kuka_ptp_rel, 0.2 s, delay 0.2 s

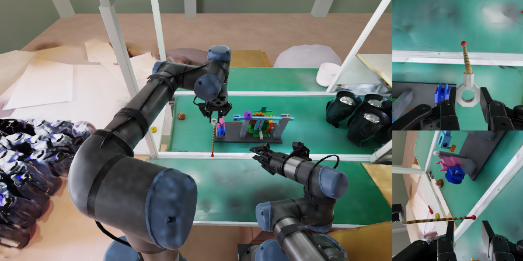R joints -81 -56 -155 -6 110 68, 360 -219 251, 69 46 -57, -40 -41 -82, 34. L joints -107 -101 -83 -86 90 160, 508 -58 293, -1 0 -100, -3 100 0, 30. Camera -85 -1 914, 65 2 -76, 3 -100 -1

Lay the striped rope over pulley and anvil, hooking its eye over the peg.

R: GRIP(33.6)
L: PTP_REL {A1 -0.37, A2 -1.47, A3 2.24, A4 -0.52, A5 0.04, A6 0.07}
L: GRIP(0.3)
